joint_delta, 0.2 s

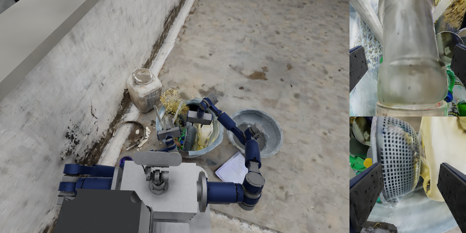R joints -24 75 30 -71 52 96 53, 511 -204 356, 17 -1 -98, -13 -99 -2, 54. L joints -103 -123 150 -60 45 78 -83, 520 -14 277, 68 3 -73, 21 -96 16, 85. Camera -182 -49 1554, 53 0 -85, 3 -100 2

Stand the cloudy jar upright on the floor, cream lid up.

R500500500500500500500501 L498485454534524458506501
